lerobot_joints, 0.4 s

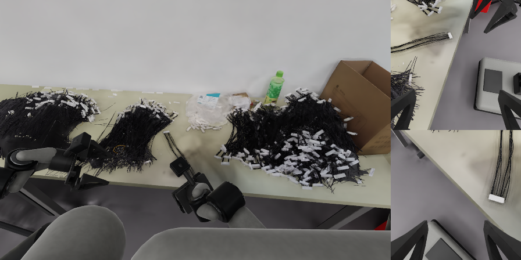R joints 23 15 -50 -131 -16 67 -1, 353 100 106, 47 43 -78, 68 -74 0, 61. L joints 40 67 43 -112 33 -7 -85, 372 327 197, 16 -80 -58, -98 -19 0, 90. Torso joints 700. Base. Camera 66 61 687, 69 1 -72, 1 -100 0
{"right_j1.pos": 23.1, "right_j2.pos": 15.3, "right_j3.pos": -49.9, "right_j4.pos": -130.6, "right_j5.pos": -16.4, "right_j6.pos": 67.3, "right_j7.pos": -0.9, "right_grip.pos": 68, "left_j1.pos": 39.9, "left_j2.pos": 66.8, "left_j3.pos": 42.5, "left_j4.pos": -112.4, "left_j5.pos": 33.0, "left_j6.pos": -6.7, "left_j7.pos": -85.4, "left_grip.pos": 99, "t1.pos": 700.2, "forward.pos": 0.0, "left.pos": 0.0, "turn_left.pos": 0.0}

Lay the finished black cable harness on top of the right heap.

{"right_j1.pos": 23.1, "right_j2.pos": 15.4, "right_j3.pos": -49.9, "right_j4.pos": -130.6, "right_j5.pos": -16.4, "right_j6.pos": 67.3, "right_j7.pos": -0.9, "right_grip.pos": 69, "left_j1.pos": 39.9, "left_j2.pos": 66.8, "left_j3.pos": 42.5, "left_j4.pos": -112.4, "left_j5.pos": 33.0, "left_j6.pos": -6.6, "left_j7.pos": -85.4, "left_grip.pos": 99, "t1.pos": 700.2, "forward.pos": 19.5, "left.pos": 3.5, "turn_left.pos": 0.1}
